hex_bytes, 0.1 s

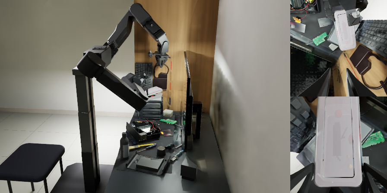R -14 670 1917, 46 80 40, 60 6 -80, 88. L 108 460 1915, -10 99 13, -41 -16 90, 29. Camera 884, 0 34 94, 100 0 0

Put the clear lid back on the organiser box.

7F680281D8008008003B3800800800800800800B67
